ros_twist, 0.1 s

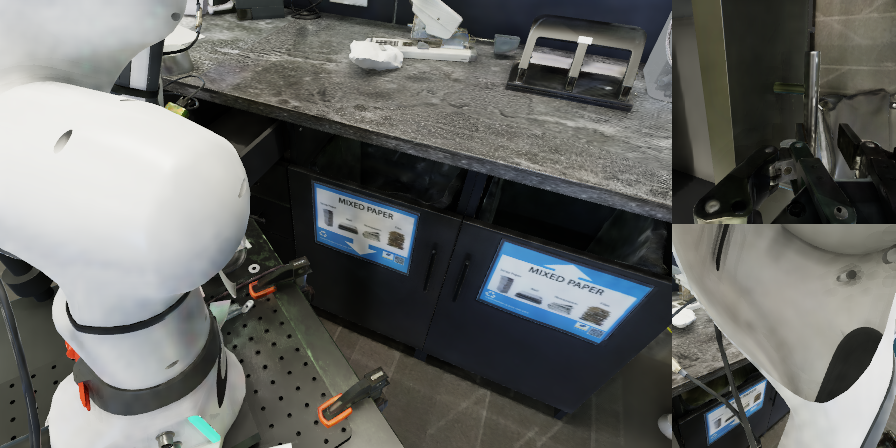R 91 519 -100, 37 22 -90, -75 -50 -43, 32. Camera 55 -263 436, 35 62 -70, 87 -49 0

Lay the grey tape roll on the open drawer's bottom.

twist: {linear: {x: 0.013, y: 0.015, z: 0.118}, angular: {x: -0.44, y: 0.64, z: 0.01}}
gripper: {position: 0.032}
